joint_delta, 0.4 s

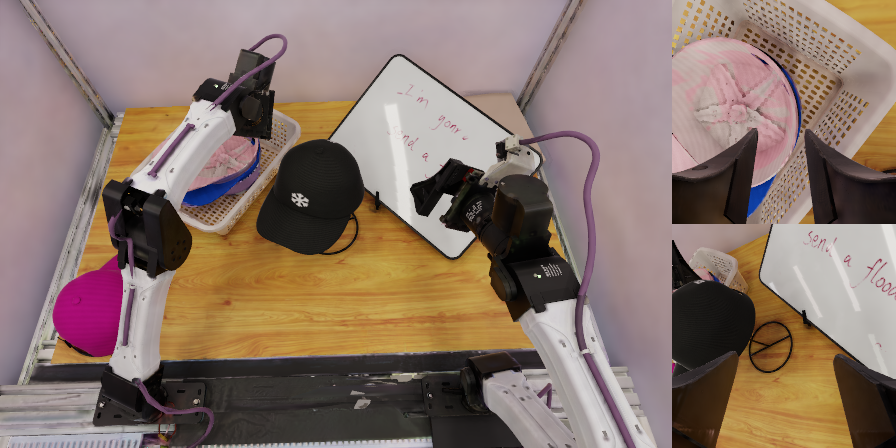R joints 8 47 45 -18 -7 29, 298 -229 259, 91 24 -35, 5 -87 -49, 85. L joints -24 136 135 -53 -23 -11, 544 134 157, 65 14 -75, -1 -98 -20, 39. Camera -84 -48 847, 49 0 -87, -3 -100 -1

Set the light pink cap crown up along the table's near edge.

R513565567474420567500 L492507439586473484499
